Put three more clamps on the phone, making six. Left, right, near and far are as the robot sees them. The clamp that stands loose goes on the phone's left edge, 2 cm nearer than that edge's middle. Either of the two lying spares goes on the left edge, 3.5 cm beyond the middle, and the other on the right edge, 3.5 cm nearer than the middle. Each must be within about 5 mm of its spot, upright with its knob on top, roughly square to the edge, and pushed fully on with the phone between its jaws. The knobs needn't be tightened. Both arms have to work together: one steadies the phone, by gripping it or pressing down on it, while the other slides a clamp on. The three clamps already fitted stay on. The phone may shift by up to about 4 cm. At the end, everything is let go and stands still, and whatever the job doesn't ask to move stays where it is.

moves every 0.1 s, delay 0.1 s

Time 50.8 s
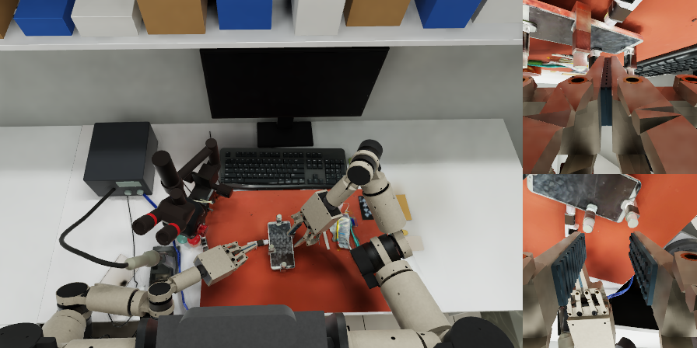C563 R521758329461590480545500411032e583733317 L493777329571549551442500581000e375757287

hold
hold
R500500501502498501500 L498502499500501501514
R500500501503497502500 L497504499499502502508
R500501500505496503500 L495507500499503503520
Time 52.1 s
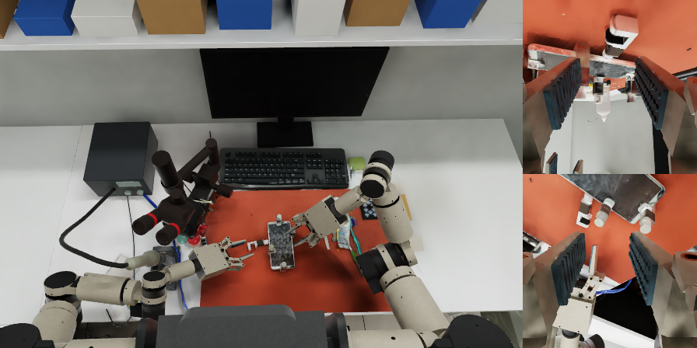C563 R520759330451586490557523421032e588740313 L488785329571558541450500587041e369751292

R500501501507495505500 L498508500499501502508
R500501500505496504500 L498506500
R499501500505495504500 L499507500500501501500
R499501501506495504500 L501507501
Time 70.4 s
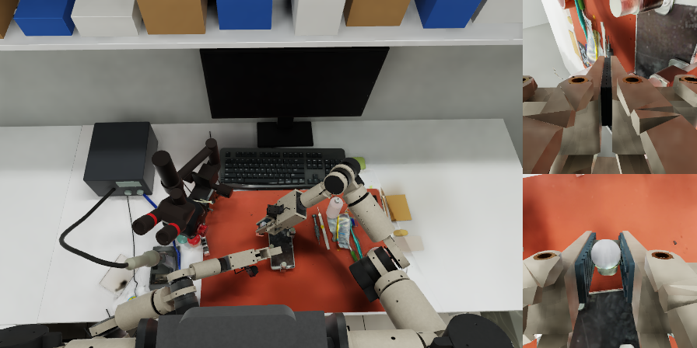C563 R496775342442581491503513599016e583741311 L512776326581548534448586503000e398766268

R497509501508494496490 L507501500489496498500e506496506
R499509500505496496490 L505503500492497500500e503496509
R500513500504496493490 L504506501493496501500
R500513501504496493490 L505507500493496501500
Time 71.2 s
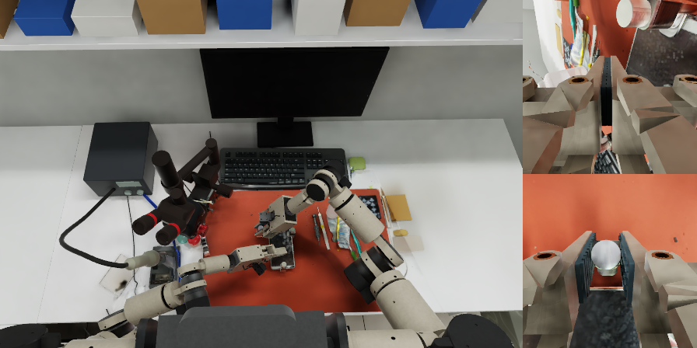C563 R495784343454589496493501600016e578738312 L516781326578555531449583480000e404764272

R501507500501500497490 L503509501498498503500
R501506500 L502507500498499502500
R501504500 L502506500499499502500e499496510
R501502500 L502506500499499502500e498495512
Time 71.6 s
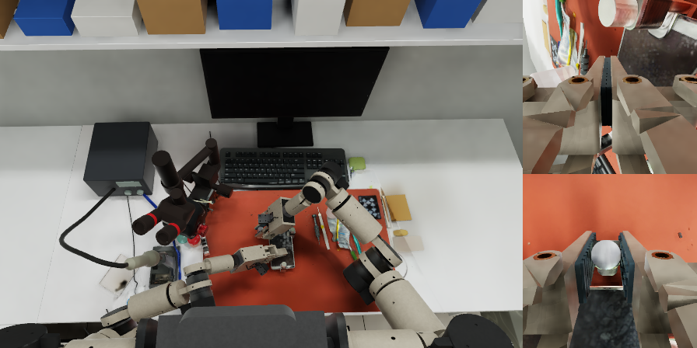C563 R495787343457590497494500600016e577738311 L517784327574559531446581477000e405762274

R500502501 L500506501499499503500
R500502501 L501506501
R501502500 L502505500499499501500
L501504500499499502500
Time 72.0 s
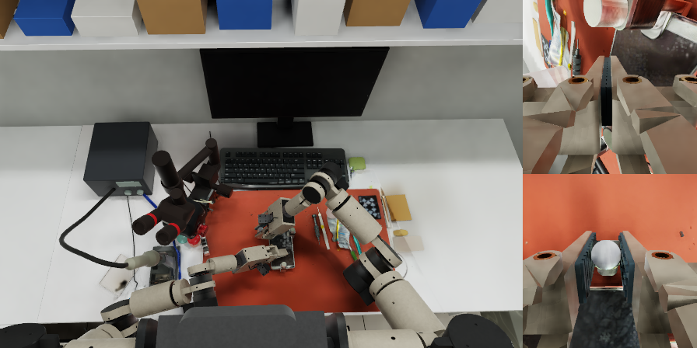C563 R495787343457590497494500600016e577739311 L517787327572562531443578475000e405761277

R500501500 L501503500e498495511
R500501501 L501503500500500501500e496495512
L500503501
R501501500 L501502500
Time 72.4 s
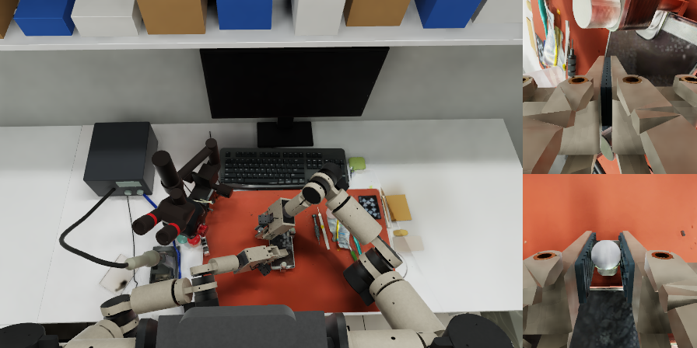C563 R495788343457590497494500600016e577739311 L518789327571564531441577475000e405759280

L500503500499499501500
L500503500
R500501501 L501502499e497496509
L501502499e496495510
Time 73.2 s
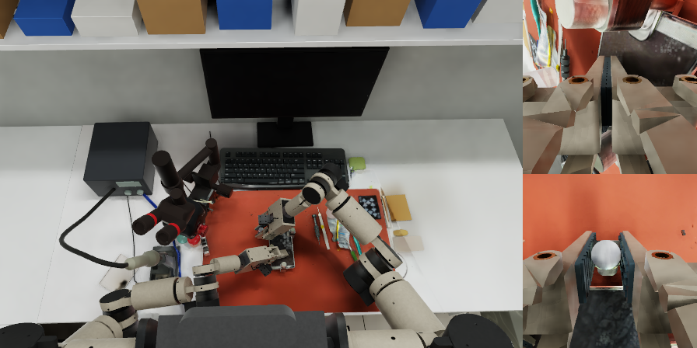C563 R495788343457590497493500600016e577739311 L518790327569565531440576474000e404758283

L500502499
L500502499e497498505
L500502500e496497507
L500502501
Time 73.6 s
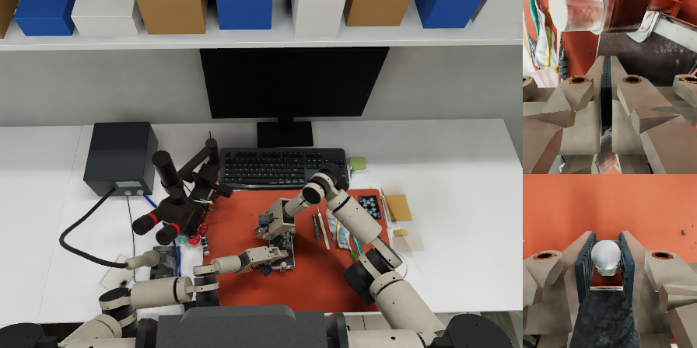C563 R495788343457590497493500600016e577739311 L518791327569565531440576474000e404757284

L500502500
hold
hold
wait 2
R500500500500500499514
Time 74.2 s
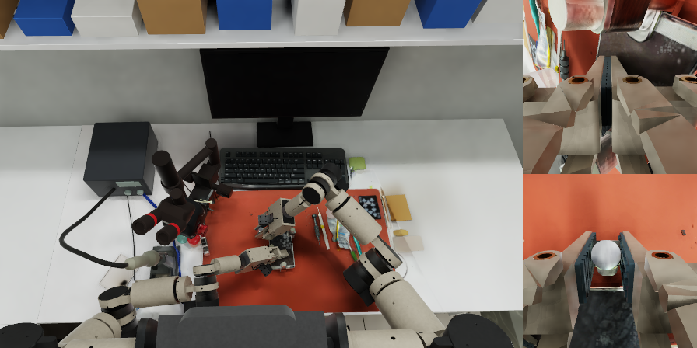C563 R495788343457590497493500600016e577739311 L518791327570565531440576475000e403757284

R500500500500500499510
R500500500500500500508
hold
hold
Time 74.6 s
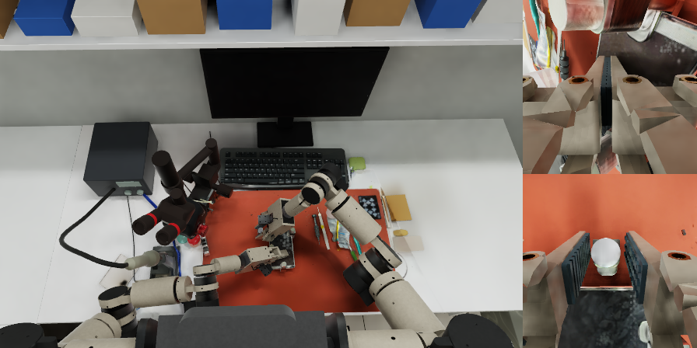C563 R495789343458591497493500600025e577739311 L518791327570565531440576475000e403757284

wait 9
R500500500500500500491
R500500500500500500491
R500500500500500500484
R500500500500500500487
R500500500500500500488
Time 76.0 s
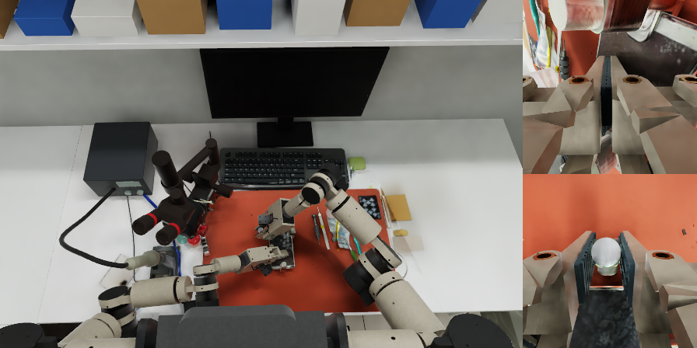C563 R495789343458591497493500600016e577739311 L518791327570565531440576475000e403757284

R500500500500500500493
R500500500500500500493
R501500500500500500493
R502500500
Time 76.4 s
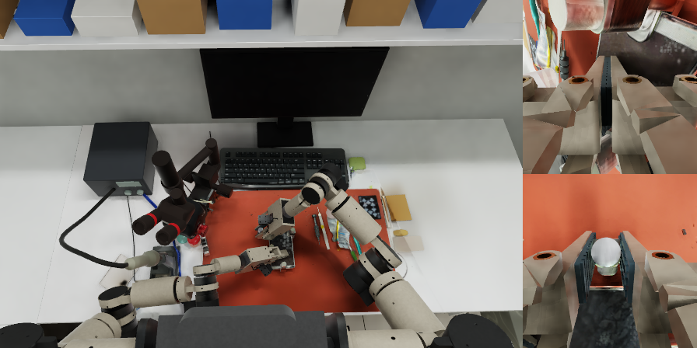C563 R496789343458591497493500600016e577739311 L518791327570565531440576475000e403757285

R504500500 Le497497506
R506500500 Le497496507
R507500500
R507500500
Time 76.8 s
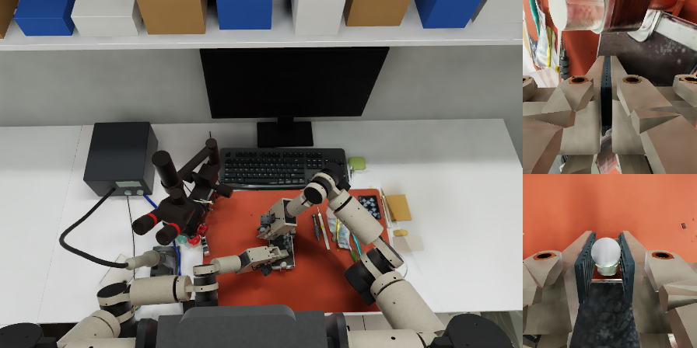C563 R498789343458591497493500600016e579740311 L518791327570565531440576475000e403756286

R508500500
R508500500
R507500501
R507500501
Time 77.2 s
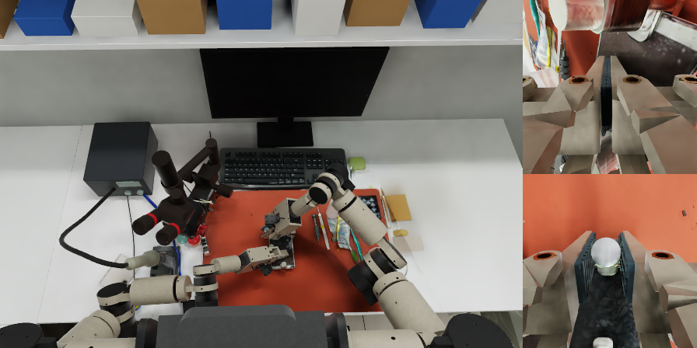C563 R501789343458591497493500600016e581741311 L518791327570565531440576475000e402756286

R507500500 Le498497506
R506500500 Le497496506
R504500500
R503500500
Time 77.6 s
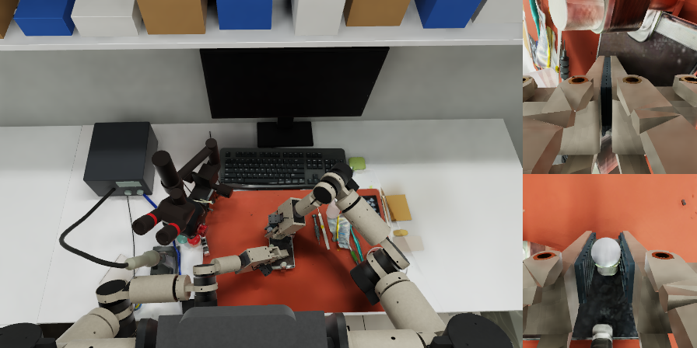C563 R503789344458591498493500600016e583741311 L518791327570565531440576475000e402755288

hold
hold
R500500500500500500515
R500500500500500500515
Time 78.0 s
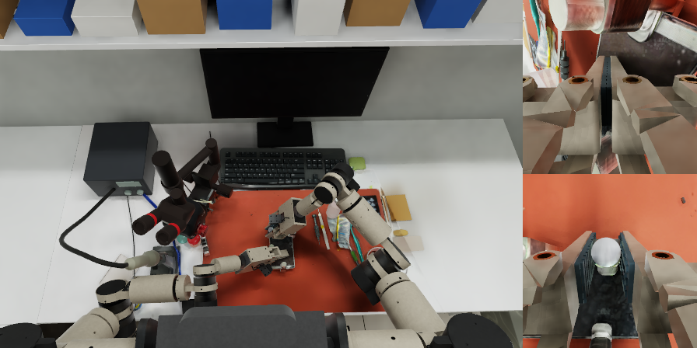C563 R504789344458591497493500600018e583741311 L518791327570565531440576475000e402755288

R500500500500500500512
hold
hold
hold
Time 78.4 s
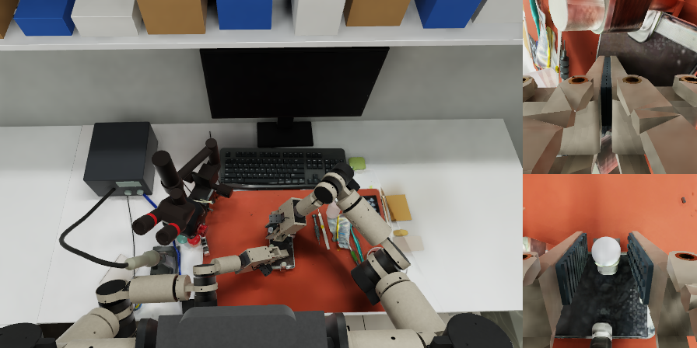C563 R504789344458591497493500600029e583741311 L518791327570565531440576475000e402755288

hold
R500498500 L500500500
R500496500 L499498500
R500491500 L499494499500499499500
R501487500 L499489499500500497500
R500490501 L499492499e494497506
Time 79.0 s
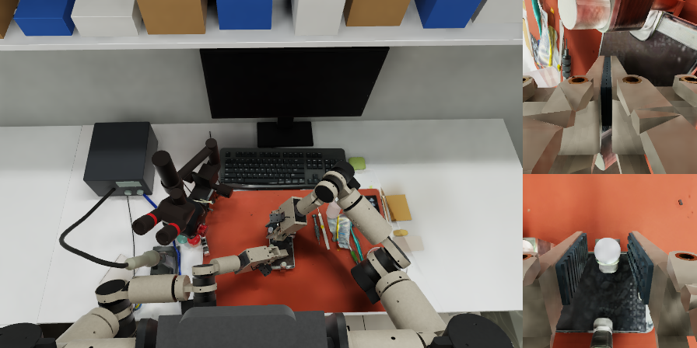C563 R504786343458591497493500600029e583740312 L518789327570564531441576474000e401755288

R500490501 L499492500500500498500e494498506
R501487500 L499489500501501496500
R501486500 L499487499500501495500
R501488500 L498490499500500497500
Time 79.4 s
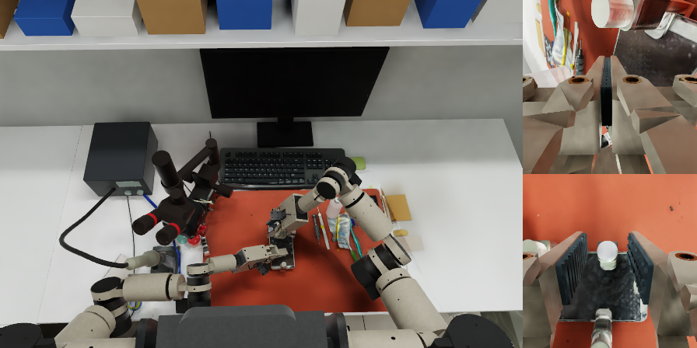C563 R504780344458591497493500600029e583738313 L517784327574560530445580476000e398755289

R501488501500500500510 L498491499500500497500
R502487501500500500510e495496502 L499491499500501497500
R502486500500500500507e494496502 L499492499501501497500
R500485500 L499491499501500496500
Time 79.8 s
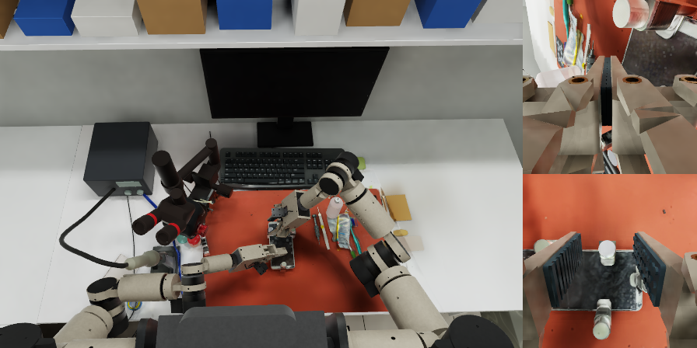C563 R505775344458591497493500600038e582736314 L516780326577556530448583478000e395755289

R501491501 L499495499
R501495500500500500506 L499498500
R501495500500500500506
R500495500 L500499500
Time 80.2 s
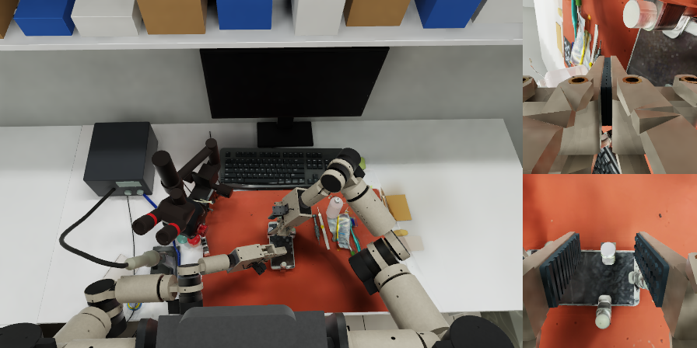C563 R505772344458591497493500600041e582734315 L516779326578555531450584478000e394756289

R500496500 L500498500500500499500
R501496500
R501496500 L500499500
R500497501
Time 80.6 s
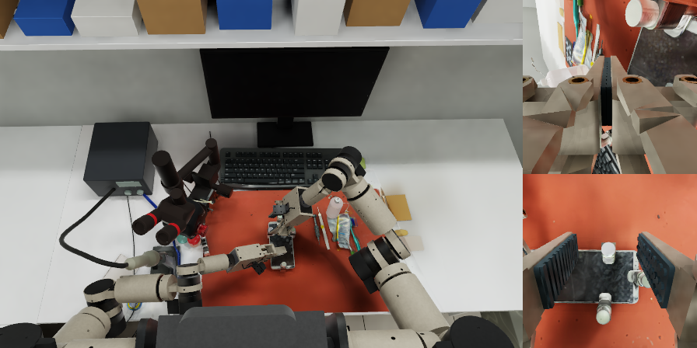C563 R506770344458591497493500600043e582733316 L516778326578554531450584478000e394756289

R500497501 L500499499
R500497500 L500499499499500499500
R500497500e495502499
R500498500e495502498 L500499500
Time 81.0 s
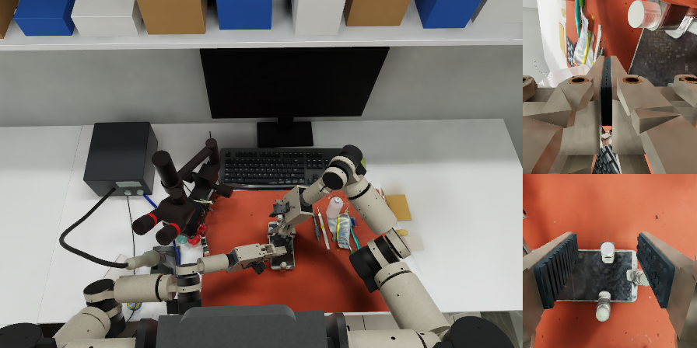C563 R506769344458591497493500600043e581733316 L516778326579554530451584478000e393756289

R499498499
R501498500
R501497500
R500497500
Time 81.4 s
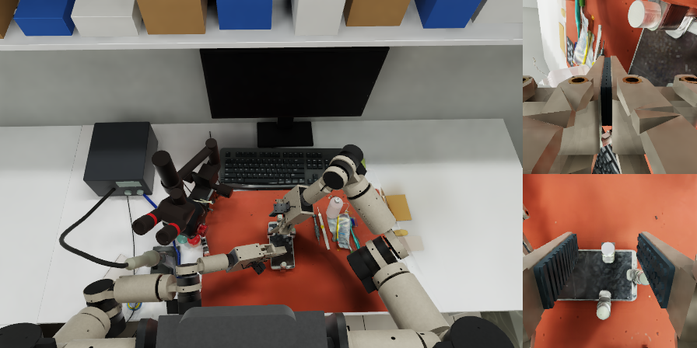C563 R506768344458591497493500600043e580733316 L516778326579554530451584478000e393756289

R500497500
R500498500
R500498500
hold
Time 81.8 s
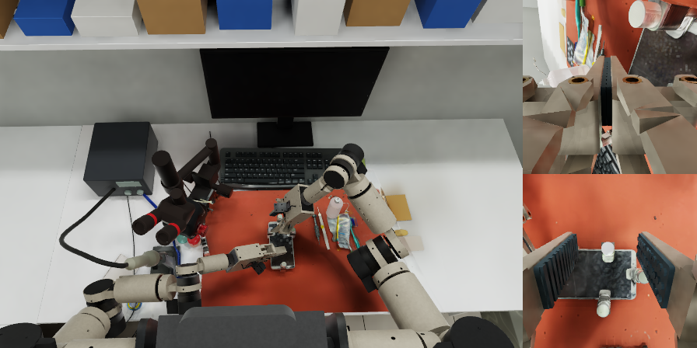C563 R506767344458591497493500600043e580732316 L516778326579554530451584478000e393756289

hold
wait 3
L500500500501501500500e499500500
L499500501504502501500e499501498
L497499502508503502500e499503496
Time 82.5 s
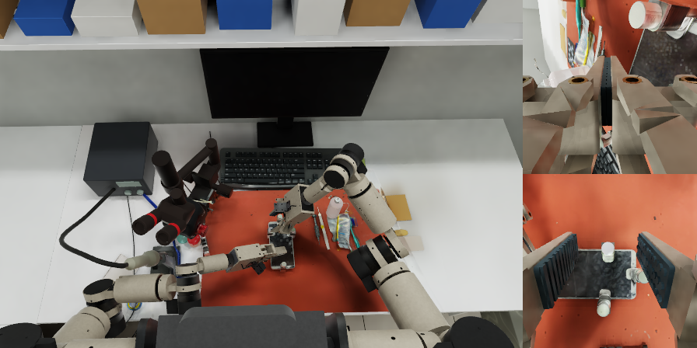C563 R506767344458591497493500600043e580732316 L516778326579553530450585480000e393757288

L495499502511504503500e498505494
L494499503513505504500e498506493
L493498504515507505500e498506491
L491498505518507506500e498507490
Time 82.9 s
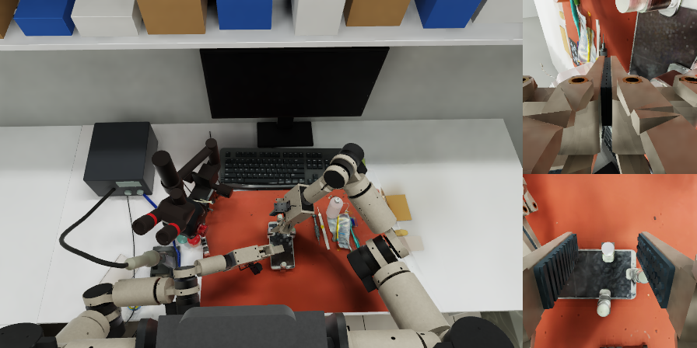C563 R506767344458591497493500600043e580732316 L513777327578552534445583498000e393758286

L489498506519507507500e498508488
L488499507520508509500e498508487
L487498507521508509500e498508487
L486498507522507510500e497508486
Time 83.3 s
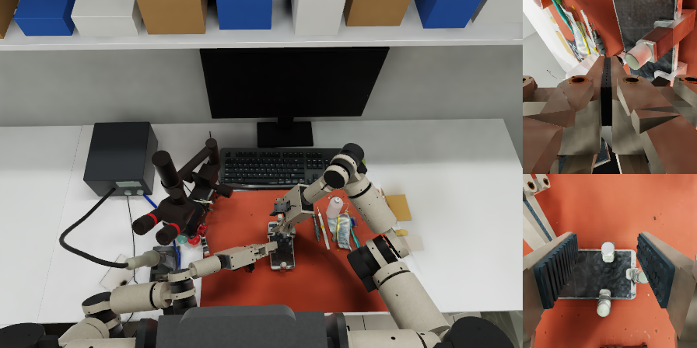C563 R506767344458591497493500600043e580732316 L508776330576551540436572528000e392762280

L484499508522507511500e497508486
L483499508521507511500e497508485
L482500508519506512500e497507485
L482500508518506512500e498506486
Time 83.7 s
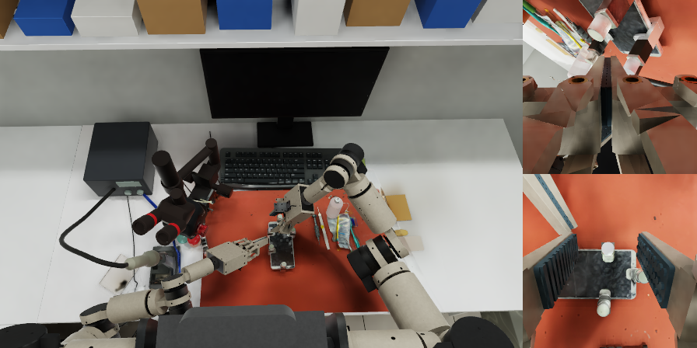C563 R506767344458591497493500600043e580732316 L500776334570550550429542557000e391765274

L483499507517506512500e497506487
L483500507516504512500e498505488
L485500506514504510500e498504489
L487501505511504509500e497504490
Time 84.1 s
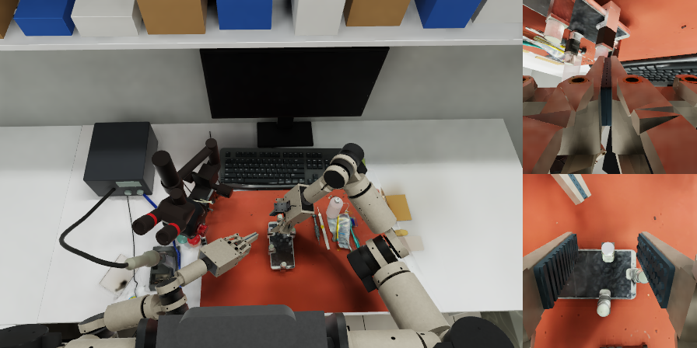C563 R506767344458591497493500600043e580732316 L493775337565550557429514569000e390767269

L488501504509503508500e499503492
L492500502507502506500e499502494
L495500501504501503500e499501497
Le499500499
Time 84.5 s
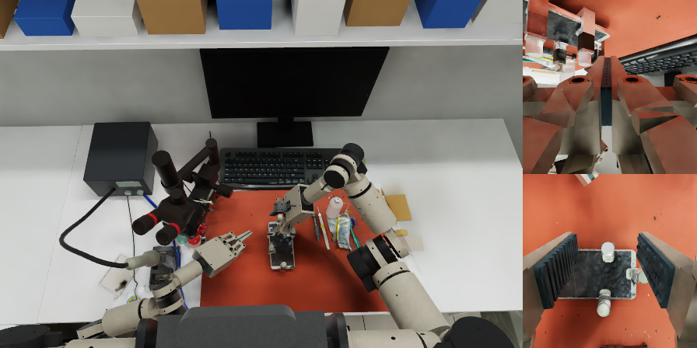C563 R506767344458591497493500600043e580732316 L489775338563550560430501572000e390768266

hold
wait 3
R504499498500500501500 L500504501498499502500
R509498496499499502500 L499507502497499503500
R511497494499498503492 L499507503497499503500
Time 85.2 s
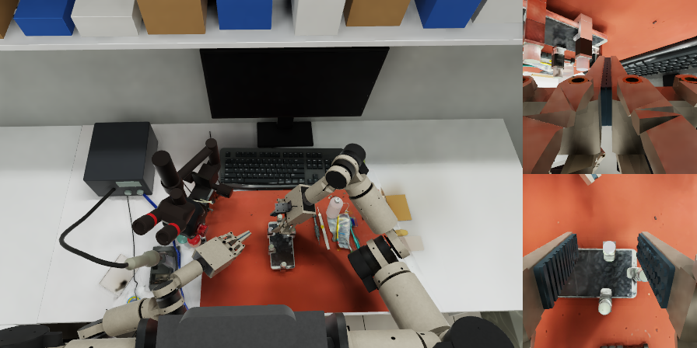C563 R507766343457590497492500600043e582733316 L489777338561552560430500571000e390768267

R510496493500497504492 L498508503496499504500e501494515
R510497492499497504494 L498508502496499504500e501494517
R511497492499498503500 L498508503497498504500
R511497492499498503500 L499508502497498503500
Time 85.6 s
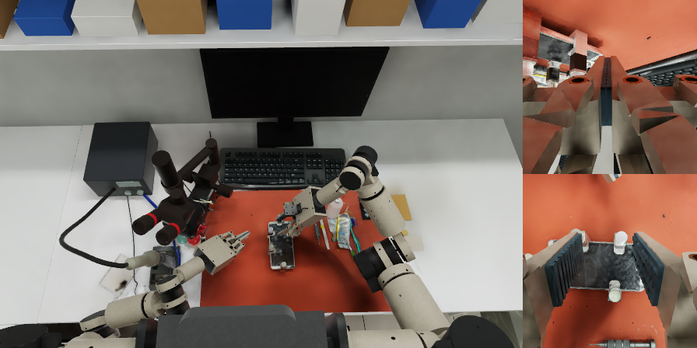C563 R512765340452588494489501599036e586736315 L488780339557559558429500570000e391766271

R507498495500498503500 L500505501498499502500
R506498495500498503500e501509495 L499504500497499502514
R504498496e498506496 L499502500498499501507e496495511
R504497494499499503500 L499502500498499500506e496496511
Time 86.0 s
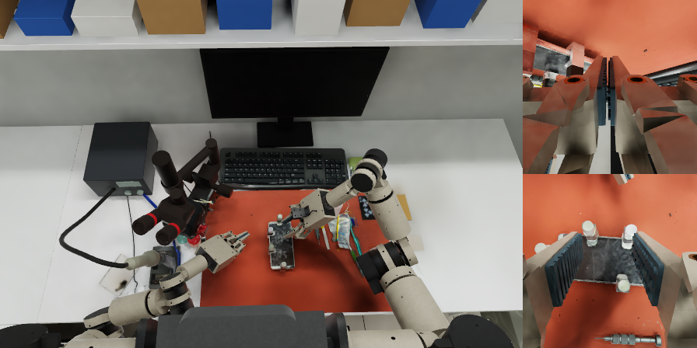C563 R515764338449586492486501599036e589739314 L487783340554563556427500569004e393765273

R504498496e504504498 L498503501e496496509
Re501501499 Le495495511
R504499496500498502500 L499502500498499501500
R504499495e503503498 L499502500e500496508
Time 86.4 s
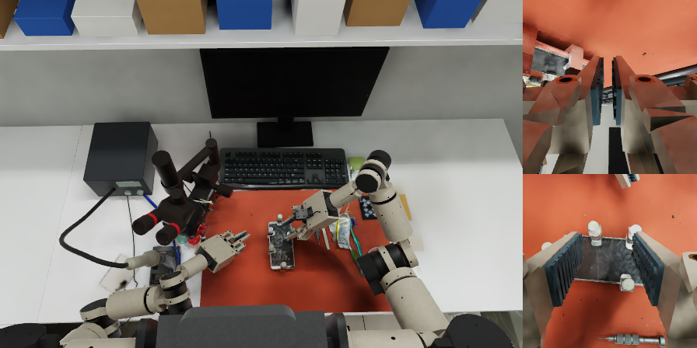C563 R517763336447584490484501599036e589741313 L487784340553564555427502568006e391763278

R506498495499499502500 L499503500498499501500
R508496492499498503500 L497505500497499502500
R509496491499497504500 L498505499496498502500
R509496491499497504500 L498505499496498502500
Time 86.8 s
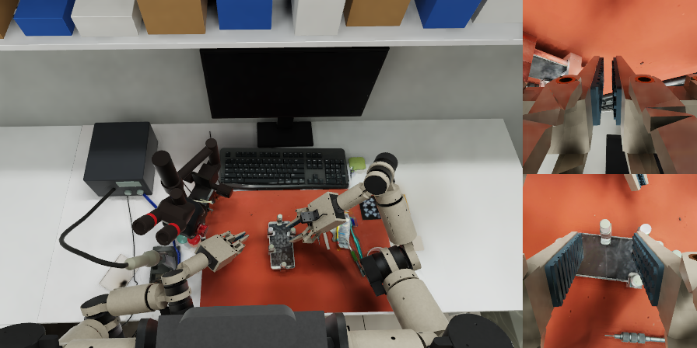C563 R520761333444582488481502598036e592743311 L486785339550568553426503567006e392762280

R506498494500498503500 L499503500497499501500
R506498494500498503500 L498502499497498501510
R509496492499497504500 L496502496496497500510
R510496491499497504500 L497501495496498500507
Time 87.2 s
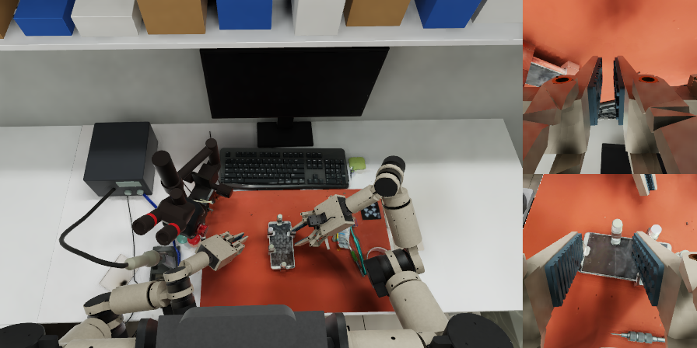C563 R523760330440578484477502597036e595745310 L485787339547572551424504564011e394761281

R509496491499498504500 L497502496496498500500
R509496491499497505500 L497502496496497500500
R509496491499497505500 L496502496496497500500
R509496491499498504500 L497502496495497500500
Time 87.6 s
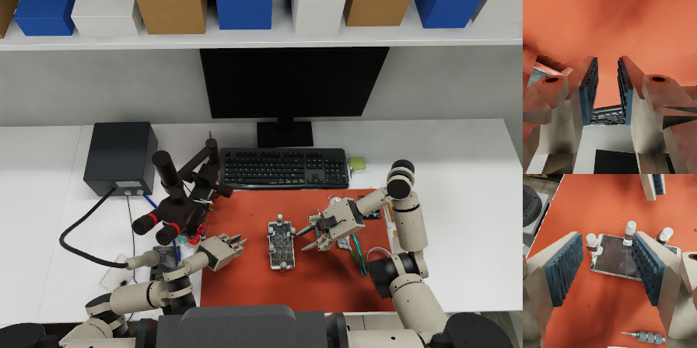C563 R527758326435574480473502596036e598748308 L483788337545575549421508561014e395761281

R507497493500498502500 L498501497497498500500
R507498493500498503500 L497500496497498499511
R508497492499497504500 L495501494495496499511
R509496491499497504500 L495501492494496499508
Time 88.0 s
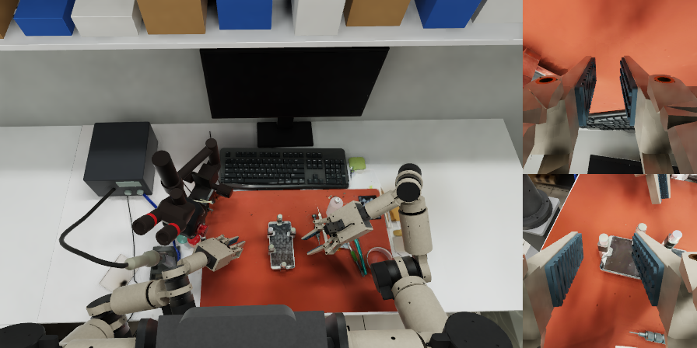C563 R530756323432570477469501595036e601750306 L481788335544577546419512558021e396761280

R509495491499497504500 L495500492494496499500
R509496491499497505500 L495500493494496499500
R508497492500498504500 L496501494495497500500
R507498494500499503500 L494501492494495500500
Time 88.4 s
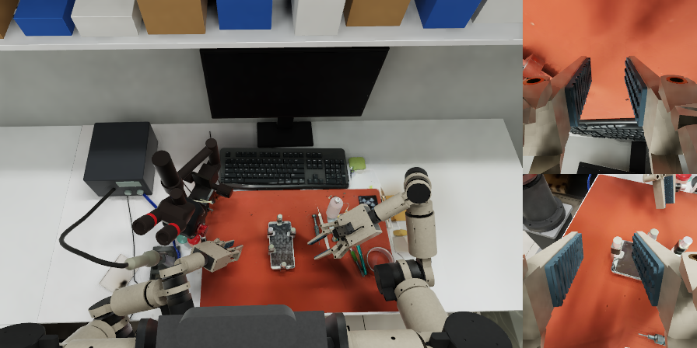C563 R534754319429565473465501594036e603752304 L479788332542580542416517552025e397762279

R506498495499498502500 L493501490493493499500
R505498494499498502500 L493501489492493499500e501499502
R504498496 L494501491493495500500e499498505
R502499499 L493500493494494500500
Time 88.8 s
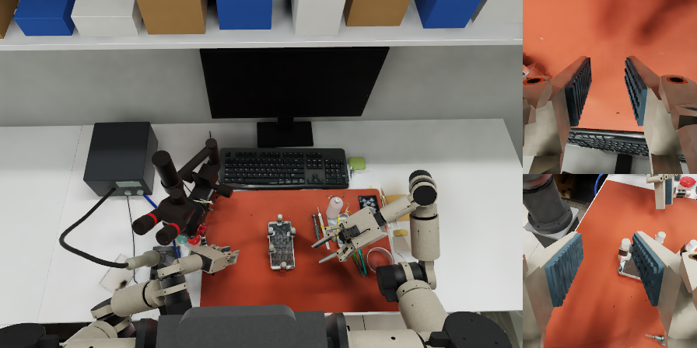C563 R537753317428563471463500593036e605753302 L476789328539584537412523541025e399762279

Re507499499 L491500490493492499500
Re508499499 L491501489492492499500
L495501494495495500500
L494501496495493500500
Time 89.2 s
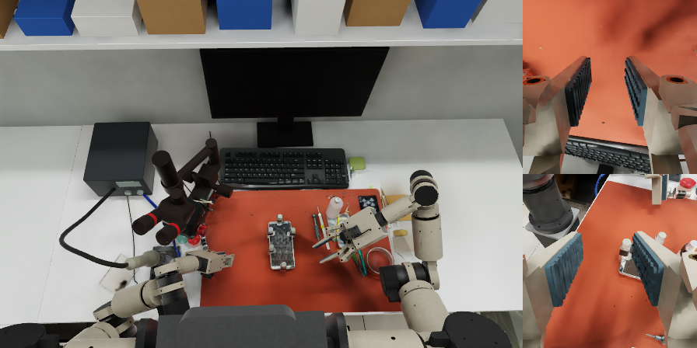C563 R537753316428563471463500593036e607752302 L473789324536587532408527530025e400762278

L489501495494489500500e501498503
L491501496495490500500e499498505
L491501499496491501500
L491501500496490501500
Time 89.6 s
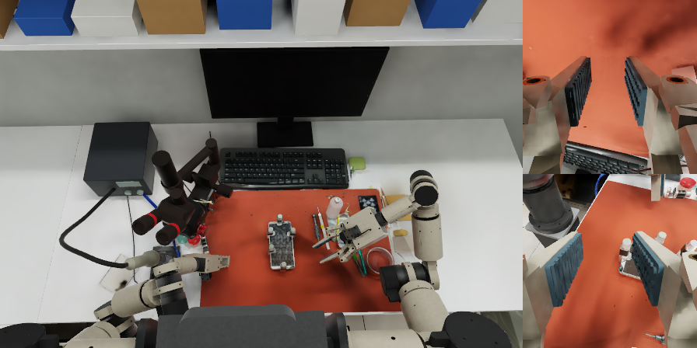C563 R537753316428563471463500593036e607752302 L469790322532590530405529515025e401762278

L492500500497490500500
L493500500497492500500
L494501500497493500500e497498505
L494501500498493500500e495498506
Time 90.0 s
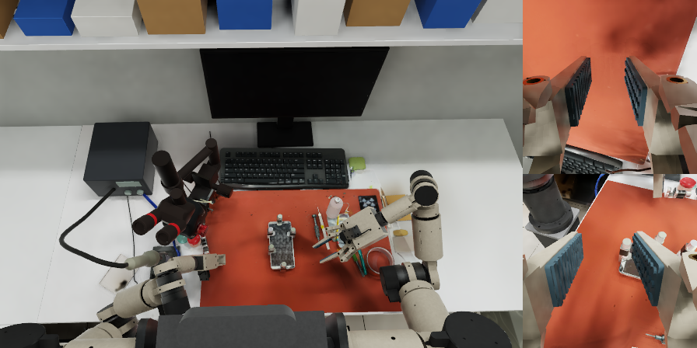C563 R537753316428563471463500593036e607752302 L465790322527591530404529500025e403761278

L493500500499494500500
L495500500498495500500
L495501500498495500500
Re505499499 L496501500499495500500
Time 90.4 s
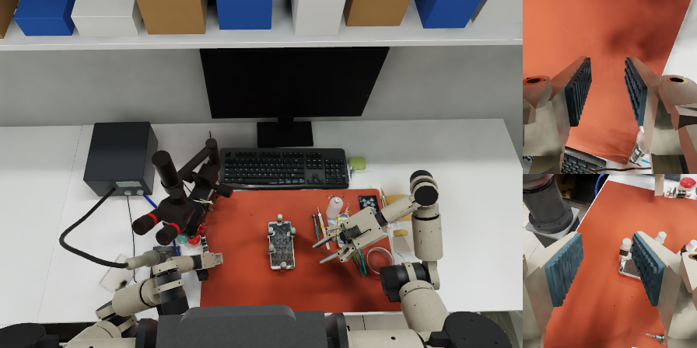C563 R537753316428563471463500593036e607752302 L463790322525592530405528491025e402761279

Re506499499 L497500500499496500500
L497500500499497500500e496497507
L497500500499497500500e495497508
L497500500499497501500
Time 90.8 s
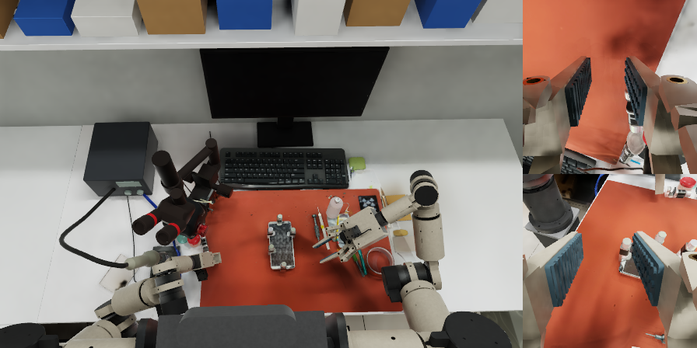C563 R537753316428563471463500593036e608752302 L461791322523593530405528485025e401761279

L498501500499497500500
L498500500500497500500
L497500500499497500500
L498500500499497500500e496498505
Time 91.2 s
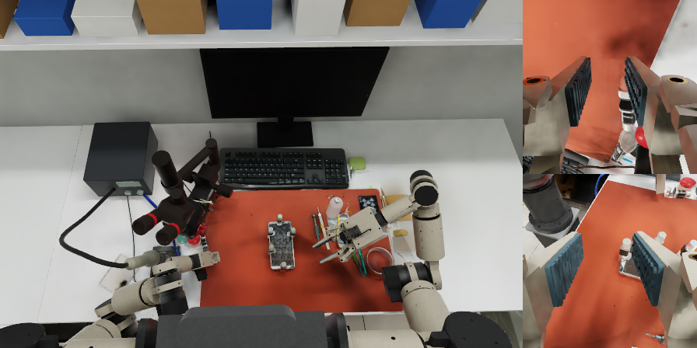C563 R537753316428563471463500593036e608752302 L460791322521593530406528481025e401761280

L498501500e496498506
L497500500500498500500
L497500500499497500500
hold
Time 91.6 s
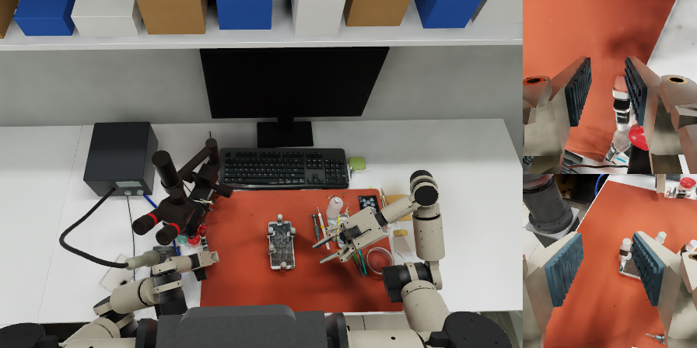C563 R537753316428563471463500593036e608752302 L459791322520593529406527478025e400760281

L499500500499498500500
L498500499499497500500
L498500500e496498505
L498501500500498500500e495498506
